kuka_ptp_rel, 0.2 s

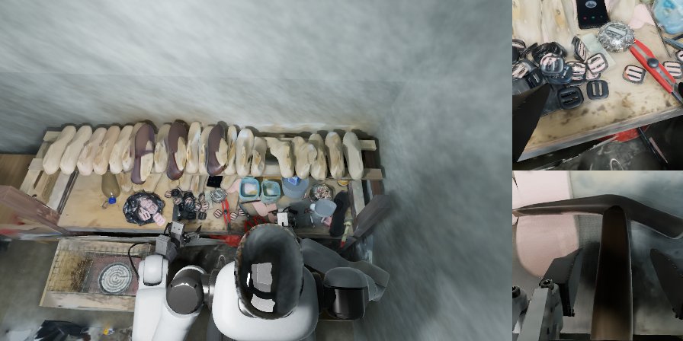R joints -48 57 -31 119 79 -32 84, 385 -106 31, 58 -10 -81, 5 -99 16, 55. L joints 120 -69 -69 -137 -27 29 27, 304 324 167, 79 -23 -57, -27 -96 1, 98. Camera -82 22 1340, 49 2 -87, 3 -100 0

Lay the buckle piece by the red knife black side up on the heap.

R: PTP_REL {A1 3.43, A2 -0.14, A3 -1.36, A4 2.43, A5 4.70, A6 -1.99, A7 2.22}
R: GRIP(56.4)
